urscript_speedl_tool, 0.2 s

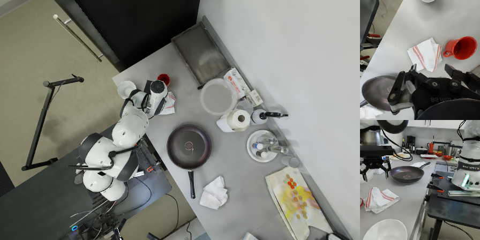R -103 1292 229, -1 100 0, 31 0 95, 88. Camera 1433, 1 100 7, 100 -1 0

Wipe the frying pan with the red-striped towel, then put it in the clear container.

speedl(in_tool([0.000, 0.022, 0.020, 0.01, -0.01, 0.11]), a=5)
rq_move(0)
